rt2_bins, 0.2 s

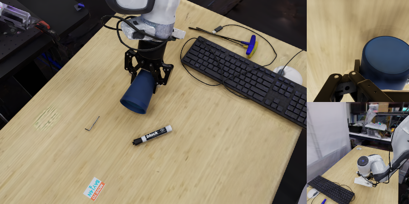R 539 193 51, 11 -42 -90, 96 26 -1, 70. Camera 819 -70 696, -31 33 -89, 75 66 -1

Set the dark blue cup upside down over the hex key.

0 125 115 138 155 135 119 169
